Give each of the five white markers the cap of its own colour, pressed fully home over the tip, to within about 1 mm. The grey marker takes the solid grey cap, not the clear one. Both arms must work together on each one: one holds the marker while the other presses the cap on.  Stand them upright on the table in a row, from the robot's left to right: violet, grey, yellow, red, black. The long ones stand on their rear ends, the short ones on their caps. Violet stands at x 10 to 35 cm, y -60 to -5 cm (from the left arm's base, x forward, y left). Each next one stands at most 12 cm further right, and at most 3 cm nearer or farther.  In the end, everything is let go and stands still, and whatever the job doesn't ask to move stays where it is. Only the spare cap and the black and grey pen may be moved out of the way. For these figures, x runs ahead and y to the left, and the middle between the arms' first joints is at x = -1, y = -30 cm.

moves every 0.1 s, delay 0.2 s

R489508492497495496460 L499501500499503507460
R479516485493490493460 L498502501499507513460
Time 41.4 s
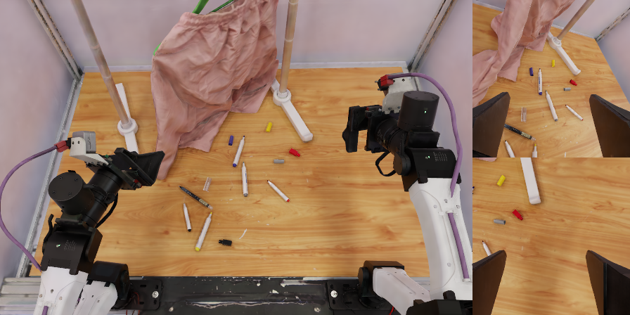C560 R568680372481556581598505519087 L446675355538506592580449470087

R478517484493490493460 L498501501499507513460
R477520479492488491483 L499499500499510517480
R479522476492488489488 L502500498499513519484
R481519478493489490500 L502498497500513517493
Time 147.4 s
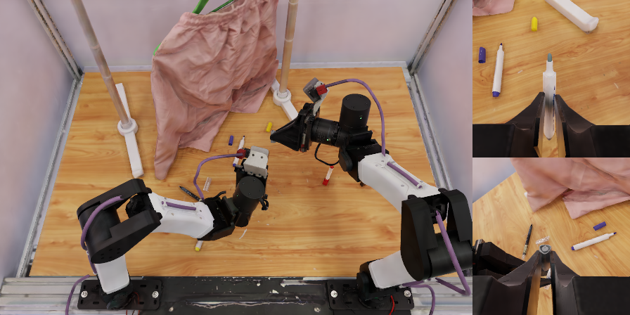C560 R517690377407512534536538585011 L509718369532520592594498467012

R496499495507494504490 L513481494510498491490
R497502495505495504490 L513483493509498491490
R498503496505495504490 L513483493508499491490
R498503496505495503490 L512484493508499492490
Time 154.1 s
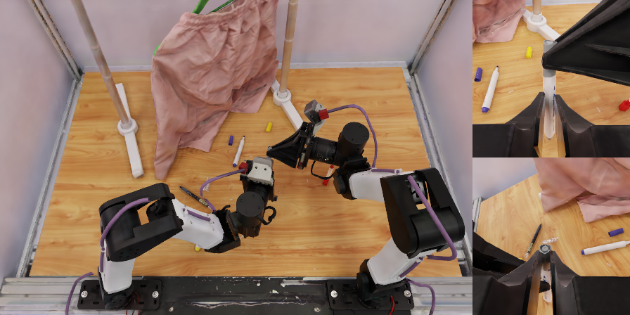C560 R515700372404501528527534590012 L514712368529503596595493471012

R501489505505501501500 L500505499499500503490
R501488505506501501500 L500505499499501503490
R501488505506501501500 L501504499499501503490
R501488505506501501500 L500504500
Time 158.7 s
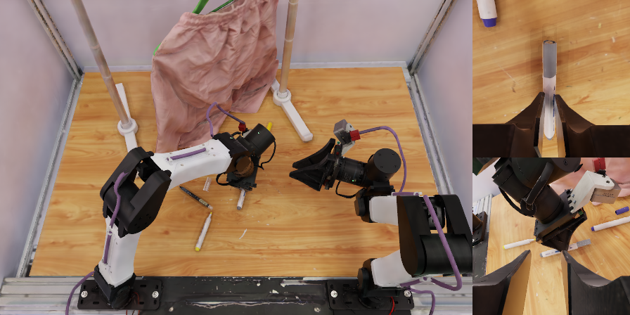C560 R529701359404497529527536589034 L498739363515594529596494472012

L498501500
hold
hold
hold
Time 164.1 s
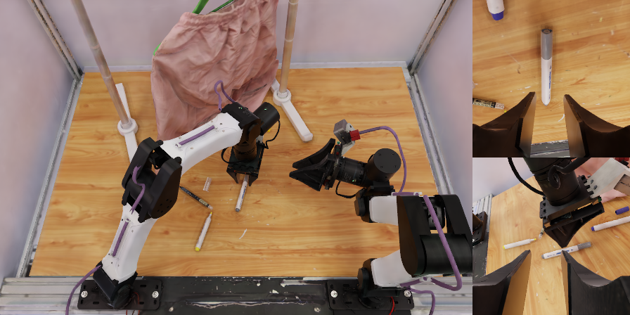C560 R529701359404497529527536589034 L497732364506600505597495475032

L496501496495501500500
L497498497496501499500
L498497498497501498500
L499497498
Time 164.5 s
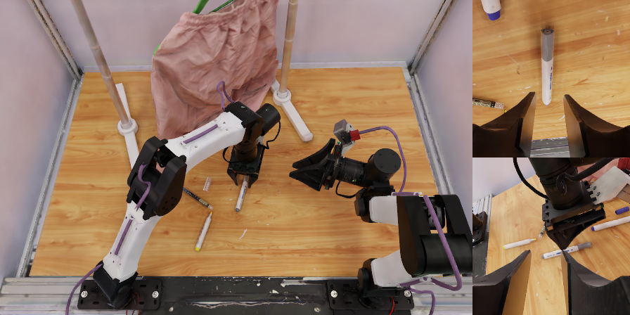C560 R529701359404497529527536589034 L497733364505600501597496475032

L499497498
L498498498
L499498498
L500498499
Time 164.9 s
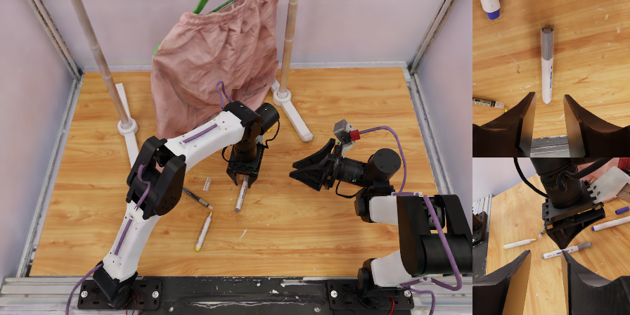C560 R529701359404497529527536589034 L497733364506600499597494475032

L500498499
hold
hold
hold
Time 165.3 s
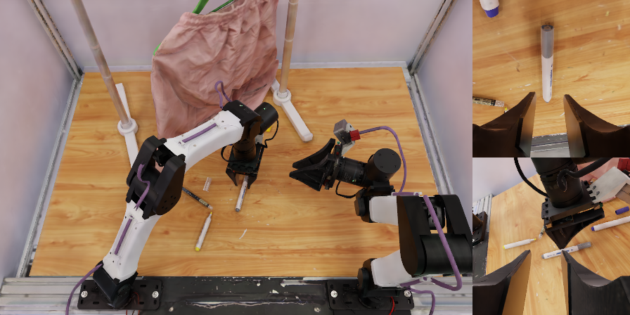C560 R529701359404497529527536589034 L497733363507600498597493475032

L500506499
L500513498
L501518497
L501517497
L504514500
L505513501
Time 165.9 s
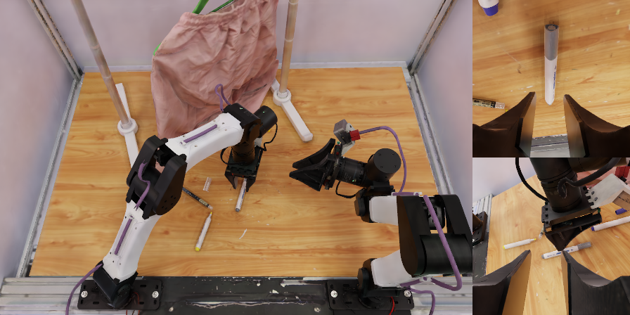C560 R529701359404497529527536589034 L495736362505600497597494475032

L505513501
L504514500
L503513499
L503513499
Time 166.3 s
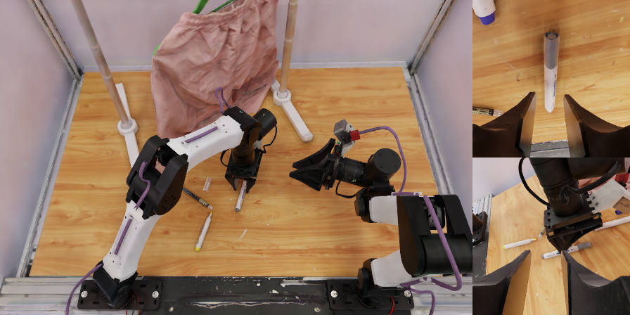C560 R529701359404497529527536589034 L496738362506600498597493475032

L503513499
L503512499
L502511498
L502510498
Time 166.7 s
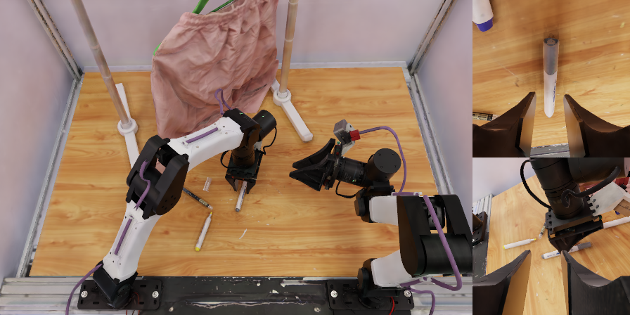C560 R529701359404497529527536589034 L496740362507600498597493475032

L501510498
L502509498
L502509498
L501508498
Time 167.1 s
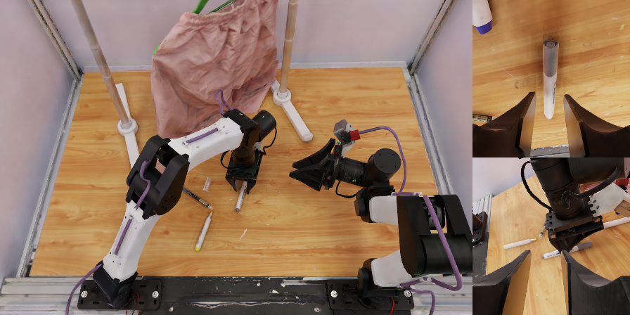C560 R529701359404497529527536589034 L496740363507600499597493475032

L501507499
L500505499
L500502500
hold
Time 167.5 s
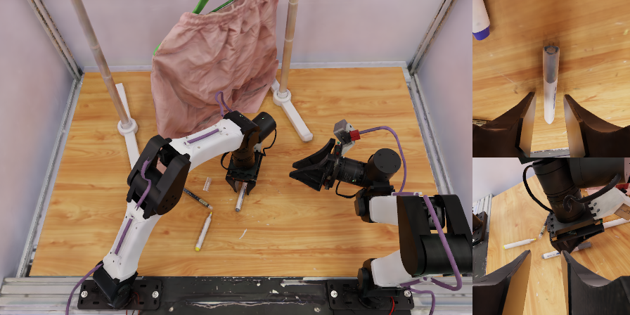C560 R529701359404497529527536589034 L496742363507600498597493475032

hold
hold
L500499500500499501468
L500499500500499501468
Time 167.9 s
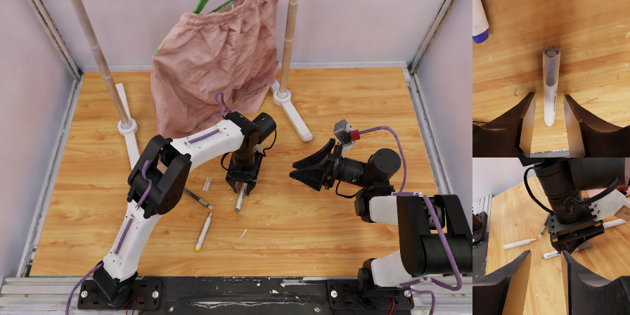C560 R529701359404497529527536589034 L496742362507600498597493475032

L500499500500499501479
L500499501500500500489
L500499501500500500489
L500499501500500500489
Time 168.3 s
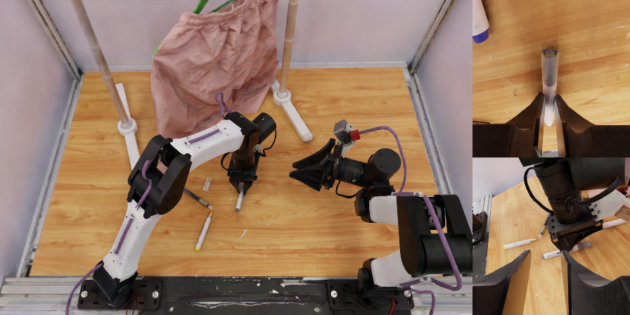C560 R529701359404497529527536589034 L496742362507600498597493476012

hold
hold
hold
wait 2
R501502506498504498500 L500488500503502500490
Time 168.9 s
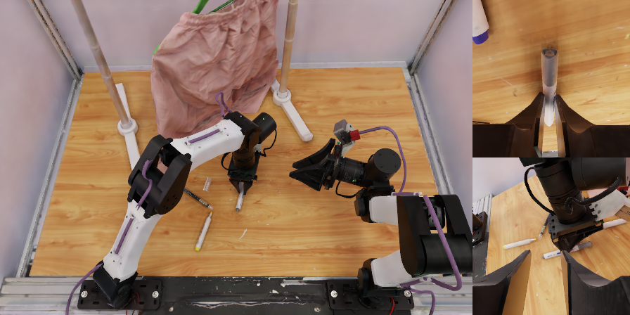C560 R529701359404497529527536589034 L496742363507600498597493476012

R502504512497508497500 L500478500506503500490
R505505520496513494500 L500474501514506499490
R507505526496517492500 L502470502520510497490
R510505532495519491500 L504466503526512495490
R512504535494521489500 L508464508530513493490
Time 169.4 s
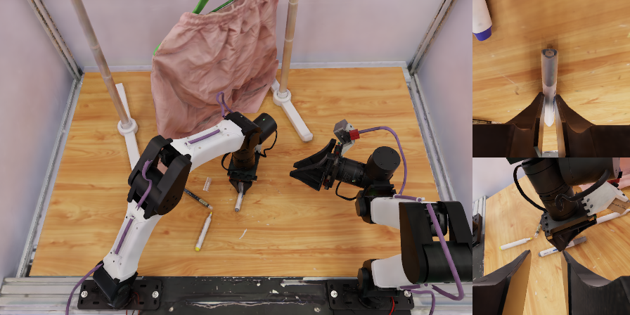C560 R531703361407503538535540585034 L495741361504600502596496473012

R515506536493522489500 L510466513533512492490
R516506535493522488500 L510468515533511493490
R516506535494522488500 L511468516534510493490
R516505535494522488500 L512466518535509493490
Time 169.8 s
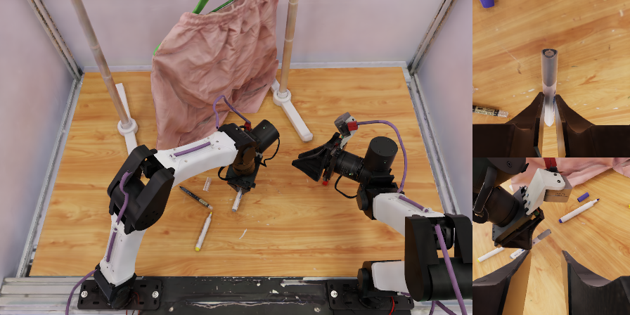C560 R534705370417515554555541572034 L495734360509597524593501462012

R513504535494522488500 L513465518536508492490
R512503535495522488500 L513463519536506491490
R509505536495522487500 L515462519536504490490
R508508537494522487500 L515462519537503489490
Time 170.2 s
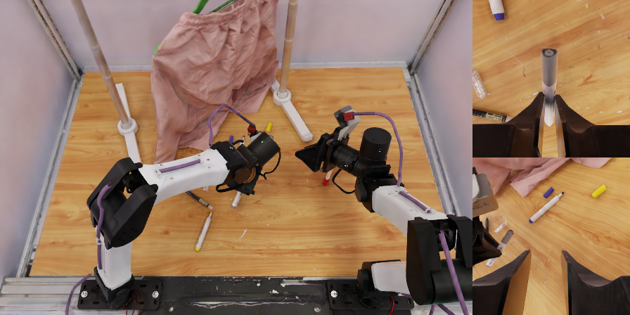C560 R537708378432528567572540556034 L497730361514587547589509455012

R504511537494523488500 L515462519537501489490
R502511537494523488500 L515462518537499488490
R497511537495524489500 L516462519537497486490
R494510538495525489500 L515462518537495485490
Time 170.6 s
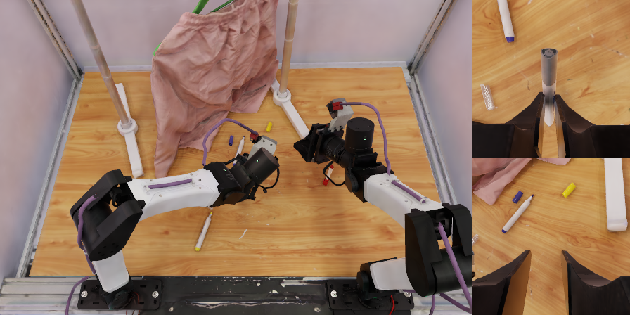C560 R537712386449542575586533539034 L499726363520571568587518455012

R491510539495525490500 L514464517536493483490
R489510538495526490500 L513463516535491482490
R487511538496526491500 L512467515533489480490
R485513537496526491500 L510474513530488480490
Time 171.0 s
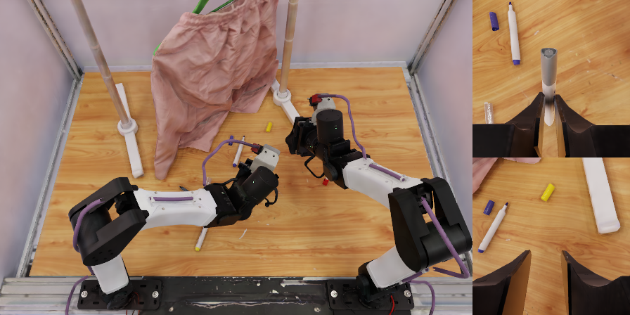C560 R532719394469553579595525521034 L502724365524548585590523462012

R483514535496526491500 L506482510527487481490
R484514533495526491500 L503484508524486481490
R491508524497521493500 L501480506519489483490
R494506520498519494500 L499480504516489482490
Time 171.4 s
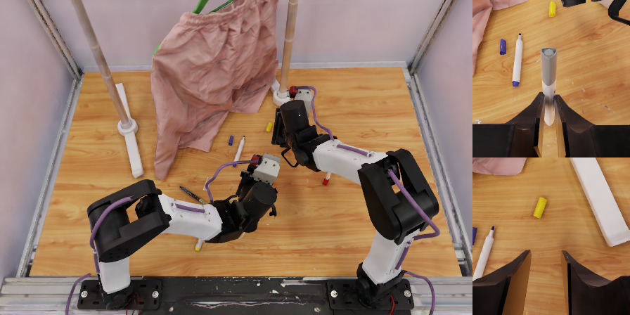C560 R524725404491561579599515500034 L506724368520524595595521475012

R497506516498517494500 L497482502514490483490
R494505518498516494500 L497488501512490484490
R492505515498513495500 L496492499510491488490
R494505511498512496500 L496493499508493489490
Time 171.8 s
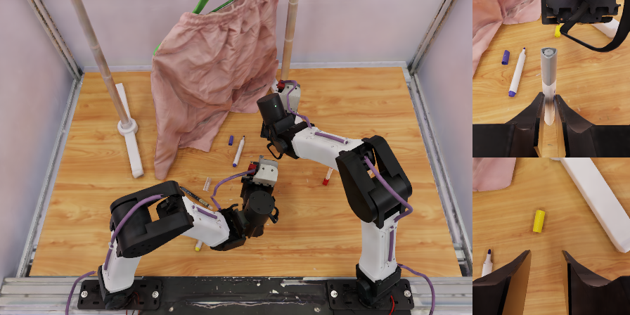C560 R521728409506564577599508485034 L507724370514510599598512485012

R497503509499511496500 L497492499507494490490
R498502510500510496500 L498493499506496490490
R497502510500509496500 L499495498505496491490
R496502509500508496500 L500496498505497492490
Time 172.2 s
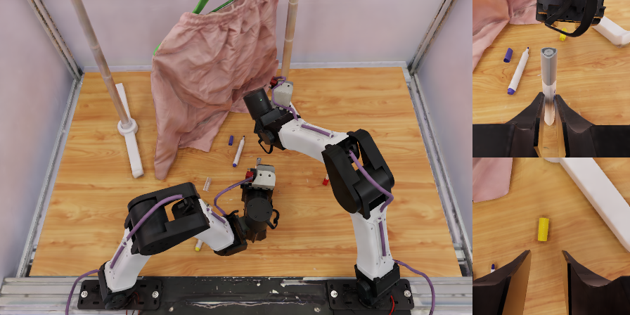C560 R519730412515566574597504477034 L506726370508505600599508491012

R495501510500508497500 L501496498505497492490
R497500507500507497500 L501494498504498493490
R498498505501505498500 L501491498504499494490
R500498503501504498500 L501490498503499495490
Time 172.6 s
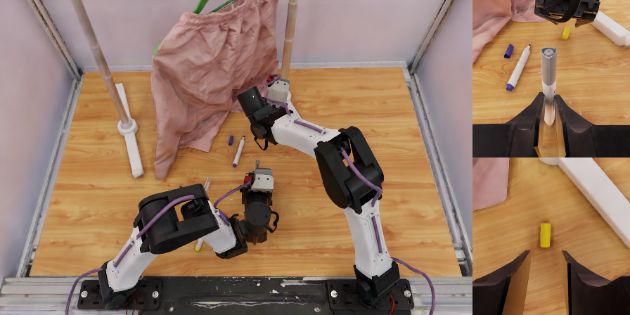C560 R517731414520567572596502471034 L506728370506503600600504494012

R499497503502503498500 L501490498503500496490
R498496504503503498500 L501492498502500497490
R497496505503502499500 L501491498502500497490
R497496504503502499500 L501493498502500497490
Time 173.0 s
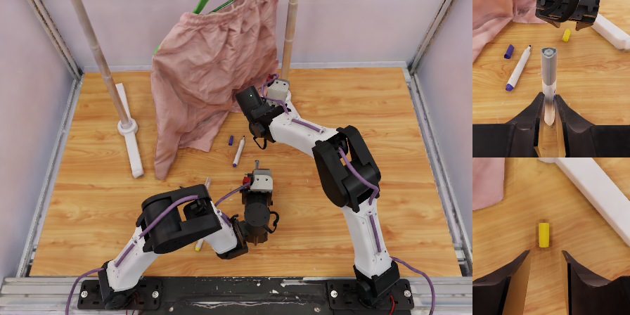C560 R518732414522567570595500469034 L506728370505502600600503495012

R498497503 L500494499
R500499502 L500496499
hold
hold
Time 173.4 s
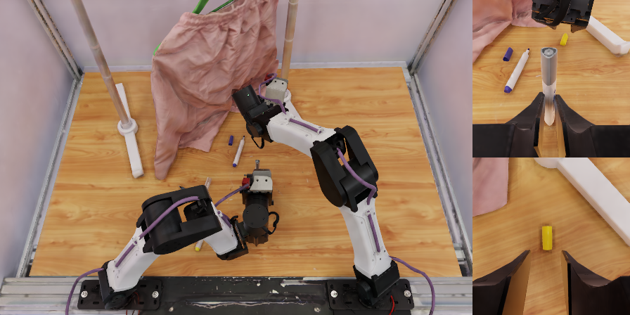C560 R517731415524565572595500468034 L507726370505499600600500495012

hold
hold
hold
L500502500500502502490
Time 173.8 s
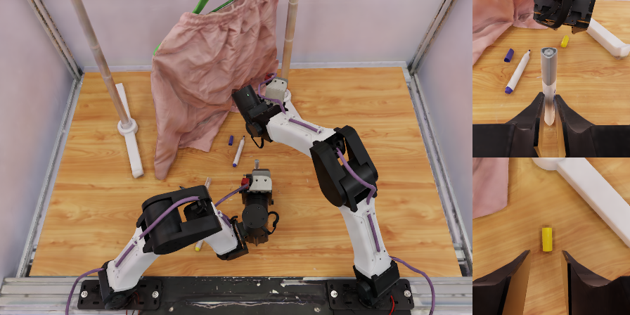C560 R517731415525565572595500468034 L506725370505499600600500495012

L500502500500505503490
L500503500500504503490
L501503501500504502490
L502502502500503500490
L502503502
L502504502
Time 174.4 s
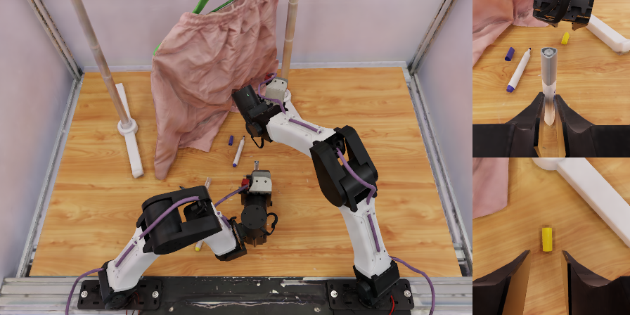C560 R517731415525565572595500468034 L506726370506500600600502494012

L501506502
L501506502
L501506502
L501505502
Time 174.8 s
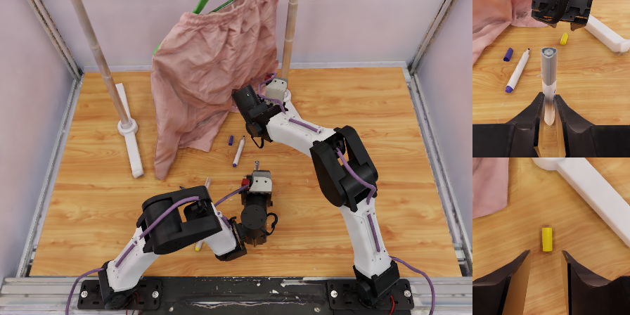C560 R517731415525565572595500468034 L506727370507500600600502493012

L501504502
L501504501
L501503500
hold
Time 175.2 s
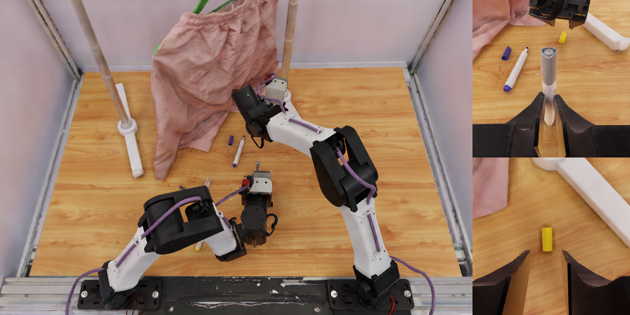C560 R517731415525565572595500468034 L507727370508500600600502492012

hold
hold
hold
L499500500500500500529
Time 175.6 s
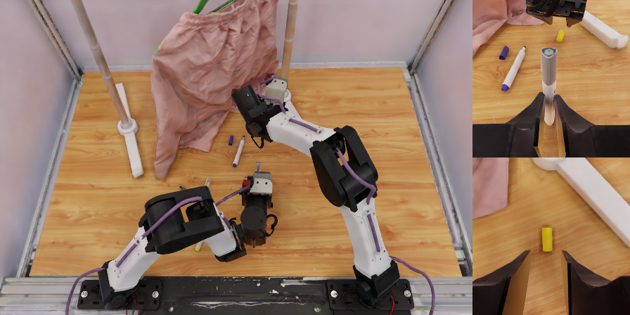C560 R517731415524565572595500468034 L507728369509500600600502491012

L499500500500500500529
L499500500500500500527
hold
hold
hold
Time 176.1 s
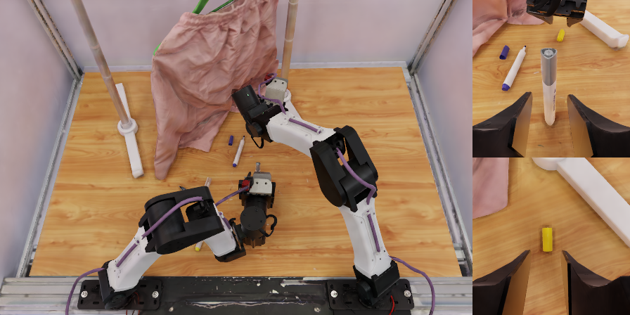C560 R517731415524565572595500468034 L507728369509500600600502491040

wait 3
L499496486
L497494471
L496491465
L499486467498502503500
L500480475497504505500
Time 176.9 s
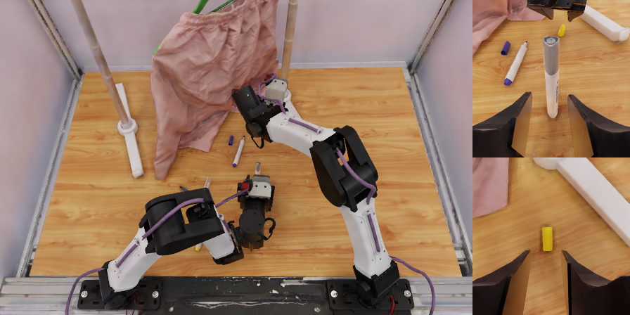C560 R517731415524565572595500468034 L506731364512502599599506488040

L498480486494505509500
L498487491491507513500
L498496494488508516500
L498503494485509517500
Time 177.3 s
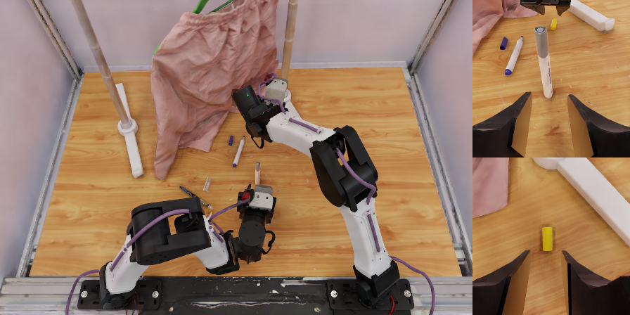C560 R517731415524565572595500468034 L507724358517505598598509483040

L495506494483509518492
L492506495482509517492
L489503497480507515494
L486500496479506514500
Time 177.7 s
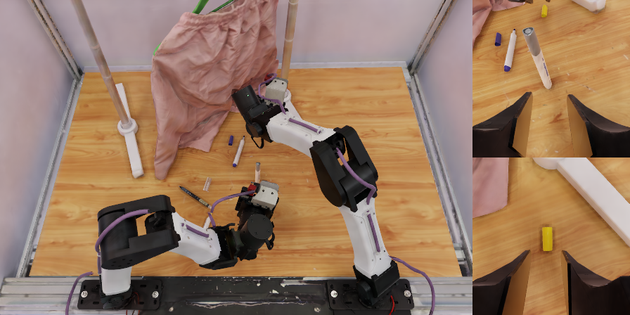C560 R517731415524565572595500468034 L507724355526522594593519470033

L482500493477506513500
L478501491475505513500
L472502488473504513500
L469502486472502512500
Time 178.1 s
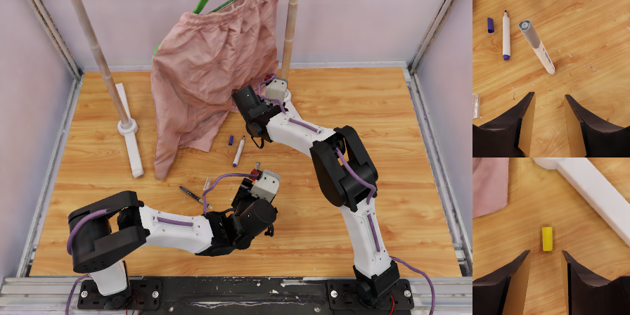C560 R517731415524565572595500468034 L503724354529543586589522459033

L466502483471501511500
L463502480471500510500
L461501479471498509500
L461500478471497508500
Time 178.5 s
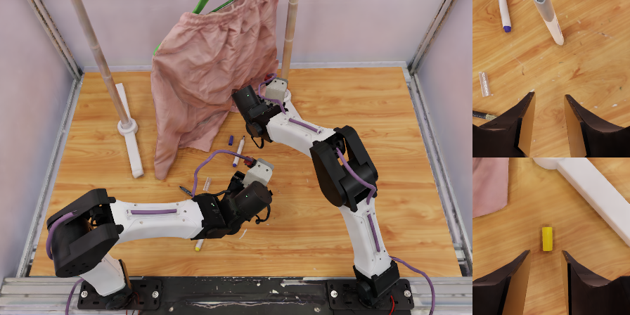C560 R517731415524565572595500468034 L495725351525567570586518452033

L462499477471496507500
L463499477472495506500
L465499476472494506500
L467498476472493505500
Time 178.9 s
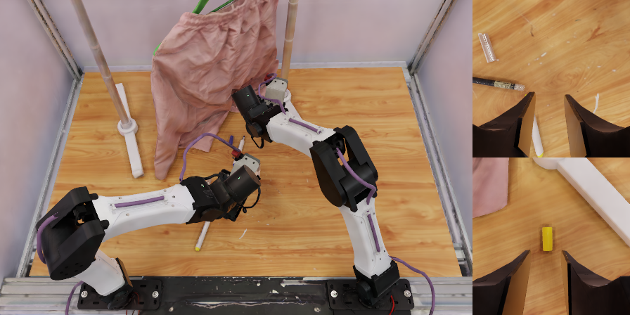C560 R517731415524565572595500468034 L485727346518585549587510451033

L470498478473492505500
L473500479473491505500
L480500483479494505500
L482503483479493505500
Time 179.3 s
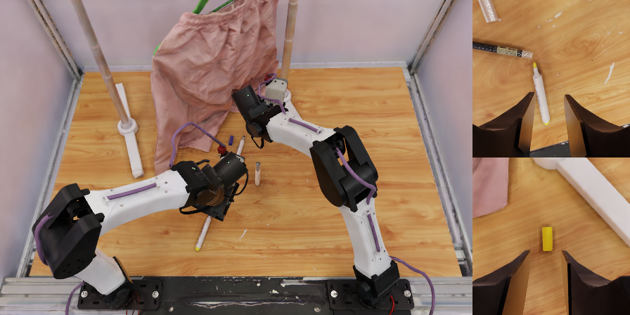C560 R517731415524565572595500468034 L476728341513595528590501457033

L485502485480493504500
L487500489483493504500
L490501492486494503500
L493502492490496503500
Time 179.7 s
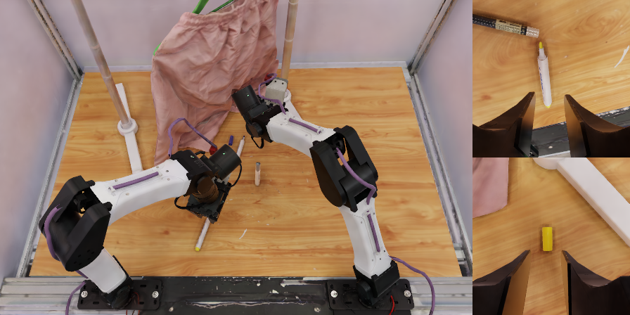C560 R517731415524565572595500468034 L473730337509599511593496463033

L495503493492497502500
L495503495493497503500
L495504496493497503500
L495503497494497503500
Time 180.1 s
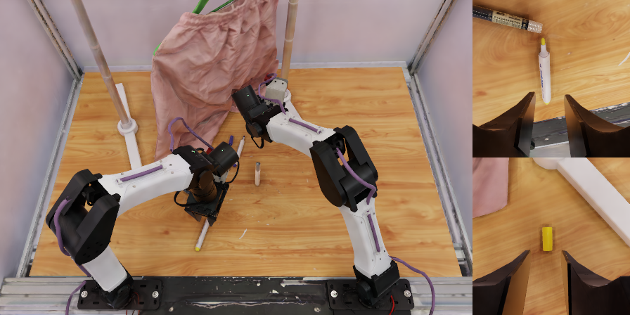C560 R517731415524565572595500468034 L472732336509600504594493466033

L495500498496497502500
L496497499497498502500
L496495499498498502500
L496495499
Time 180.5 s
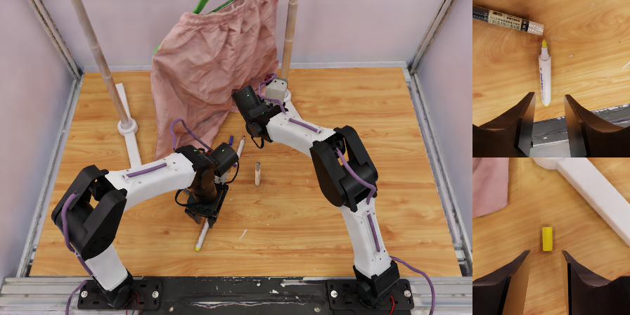C560 R517731415524565572595500468034 L472734336508600500594493468033

L496495499
L496496499
L497497499
L497499499
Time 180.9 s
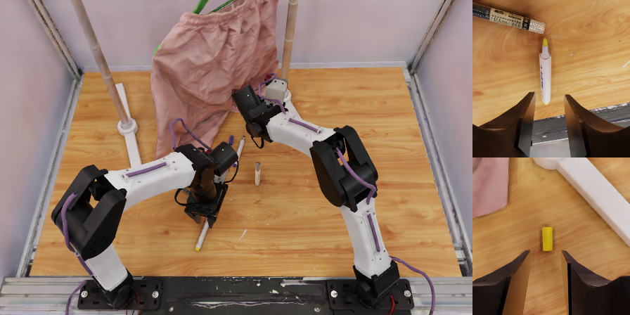C560 R517731415524565572595500468034 L472733336507600499595493469033

hold
hold
hold
hold
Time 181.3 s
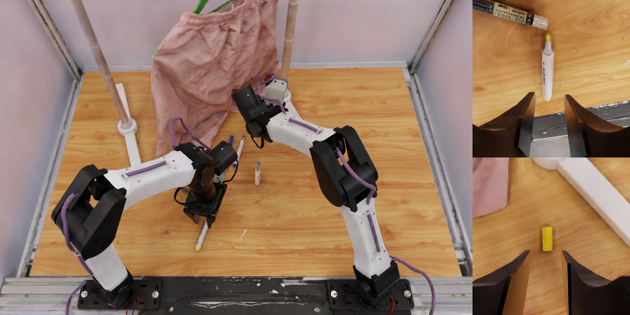C560 R517731415524565572595500468034 L471733335506600498595494470033

hold
R502507504 L501507500
R504513507 L501513500
R504518509 L501518500
R504519509 L501519499
R503517508 L500519498
R501512507 L500517499
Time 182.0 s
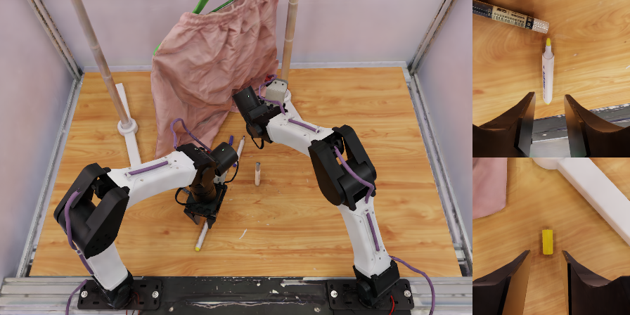C560 R518735416525565572595500467034 L471735335505600497595494470033

R500509506 L500516499
R500509506 L500515499
R500509505 L500513498
R500509505 L500512498
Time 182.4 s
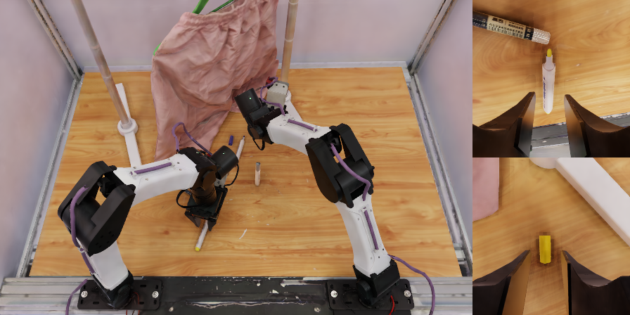C560 R519738417525565572595500467034 L471739335505600497595494470033

R500509505 L499512498
R500506504 L499510498
R500504503 L499509497
R499502503 L499507497
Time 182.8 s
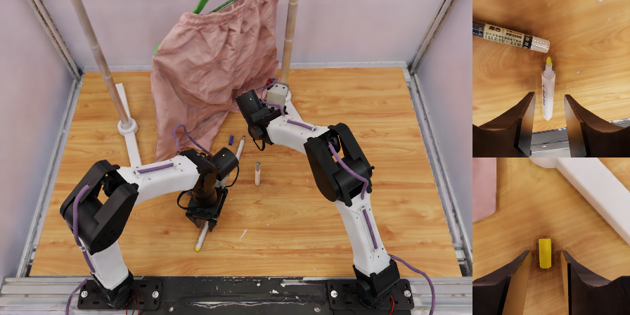C560 R519740418525565572595500467034 L471741335506600498595494470033

R499501502 L499506497
R499501502 L498506497
R499501502 L498505497
R500501502 L498505497
